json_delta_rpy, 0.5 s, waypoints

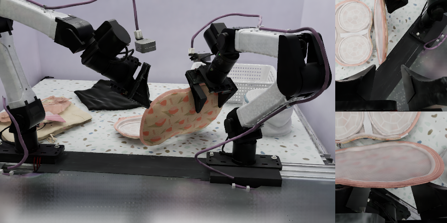R 154 -205 126, 45 35 -82, 61 -79 -1, 82. L 13 -25 190, 50 -65 -57, -78 -62 2, 55. Camera -948 -181 547, 92 8 -37, 9 -100 1

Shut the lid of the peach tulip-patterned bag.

{"right": {"position": {"x": 0.1, "y": 0.3, "z": -0.1}, "rotation": {"roll": 0.0, "pitch": 0.0, "yaw": 0.1}, "grip": 0.96}, "left": {"position": {"x": 12.7, "y": -8.2, "z": -9.9}, "rotation": {"roll": -1.8, "pitch": -3.5, "yaw": 1.3}, "grip": 0.66}}
